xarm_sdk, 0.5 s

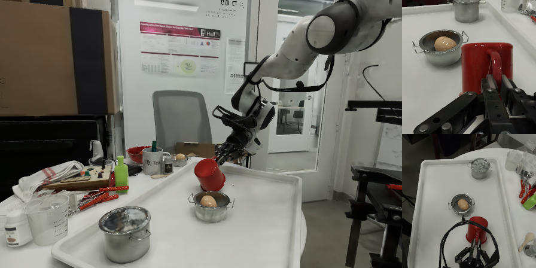R 594 -228 93, 24 89 -39, 96 -26 0, 12. Camera 350 485 331, 39 -90 -18, -92 -40 1
arm.set_servo_cartesian([594.2, -227.7, 92.5, -179.3, -67.2, 74.0])
arm.set_gripper_position(112)

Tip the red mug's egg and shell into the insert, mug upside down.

arm.set_servo_cartesian([589.0, -239.4, 36.1, -179.8, -59.8, 74.5])
arm.set_gripper_position(5)
